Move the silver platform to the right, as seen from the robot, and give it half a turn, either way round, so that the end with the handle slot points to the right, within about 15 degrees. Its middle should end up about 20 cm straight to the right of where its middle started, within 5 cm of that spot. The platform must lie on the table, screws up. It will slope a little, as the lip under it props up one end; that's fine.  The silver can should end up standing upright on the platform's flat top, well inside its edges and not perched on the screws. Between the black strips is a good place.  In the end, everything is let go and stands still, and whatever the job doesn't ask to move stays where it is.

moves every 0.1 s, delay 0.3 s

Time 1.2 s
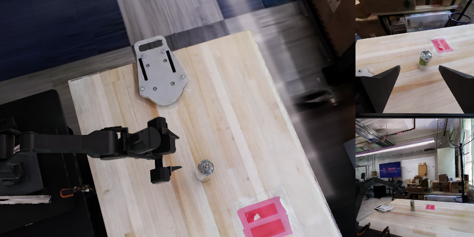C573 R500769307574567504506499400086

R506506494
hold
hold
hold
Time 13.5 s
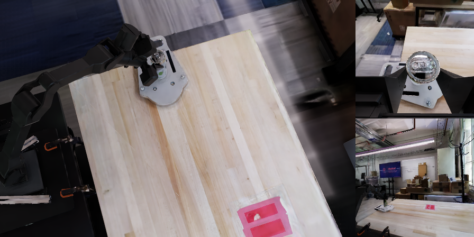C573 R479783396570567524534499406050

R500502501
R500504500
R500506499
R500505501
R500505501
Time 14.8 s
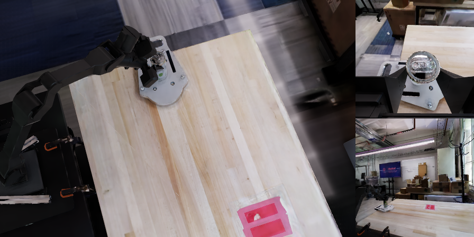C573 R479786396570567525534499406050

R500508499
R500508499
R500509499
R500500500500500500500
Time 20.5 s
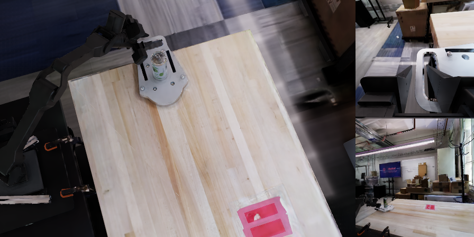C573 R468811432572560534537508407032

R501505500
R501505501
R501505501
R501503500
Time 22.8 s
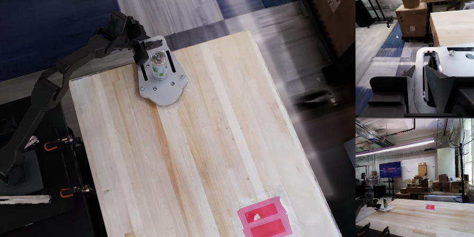C573 R469813432573560534537508407018

R497465498
R498458500
R502464502504501498500
R503475503504501497500
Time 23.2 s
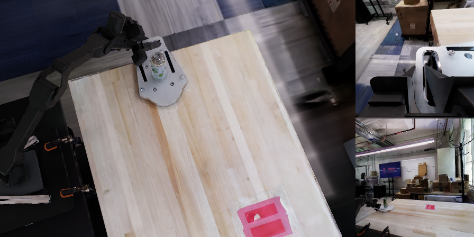C573 R466812431570564532538505408017

R503483503503500497500
R503485503502500497500
R504482503502500497500
R503481505503500497500
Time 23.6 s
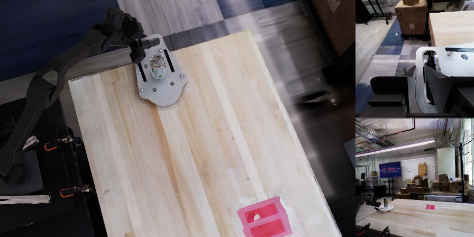C573 R466807430570564532537507407017

R502486503502500498500
R501492502
R501496502
R500497501
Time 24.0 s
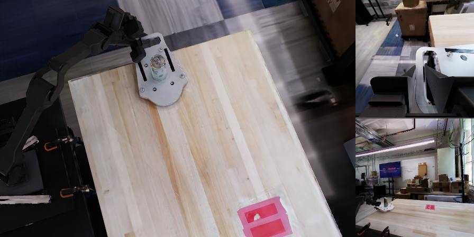C573 R466805431571563533536507407017

R501498500
hold
hold
R494500499500498500500
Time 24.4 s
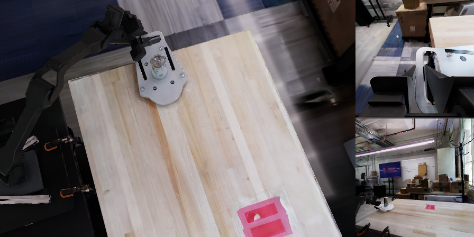C573 R467803431571562533537508407017

R488501498500496500500
R485502498500495500500
R484502499500495500500
R484502499500495500500
R485501499500495500500
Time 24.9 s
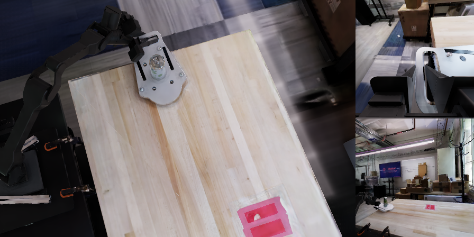C573 R464803431570562536540507409017

R484502500500495500500
R485501499500495500500
R486502497500495500500
R484502497500494500500
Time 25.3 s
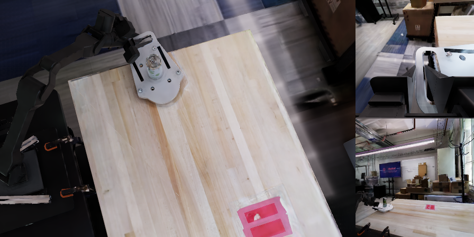C573 R458803430568562540546507411017

R485502496500495500500
R484503497500495501500
R485503497500495500500
R485503496500495500500
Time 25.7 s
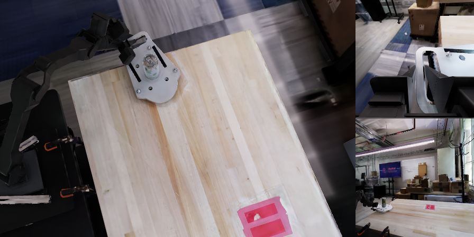C573 R451803429564561546553507416017

R484503496500494500500
R485502497500495501500
R486503495499495501500
R485503495499495501500
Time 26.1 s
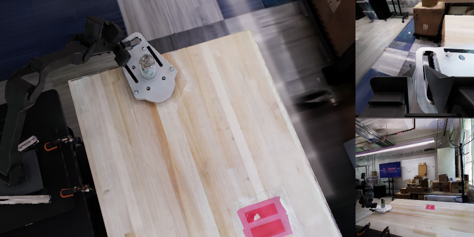C573 R446804427561561550559507419017

R486502494499494501500
R486503493499494502500
R485504494499494502500
R485504493499494502500
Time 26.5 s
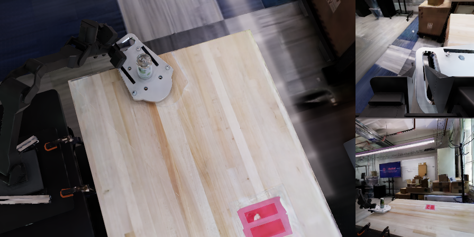C573 R440804425557562554564507424017

R485504494499495501500
R486504493498494502500
R485504493497493503500
R486504491497493504500
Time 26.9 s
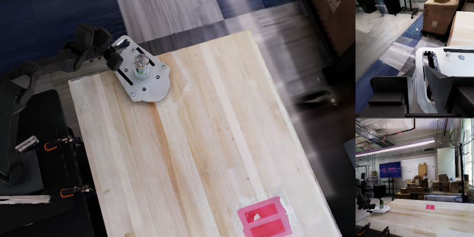C573 R435804423552564557570507429017

R486504492497494503500
R486505491497494503500
R488504494498495503500
R489504493497495503500
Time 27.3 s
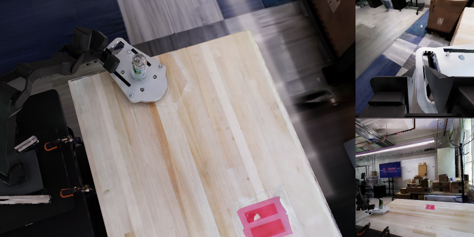C573 R430804420544567559575508435017

R488504491496494503500
R486505489496493503500
R487505490497493503500
R488505489496493503500
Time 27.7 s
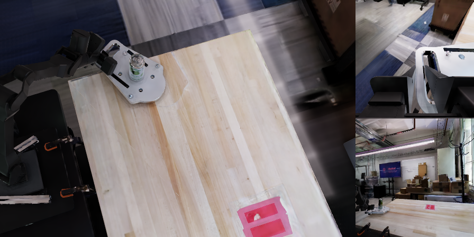C573 R426804417538571559579508440017

R491504492497495503500
R491504492497495503500
R490505490497494503500
R488506487496493503500
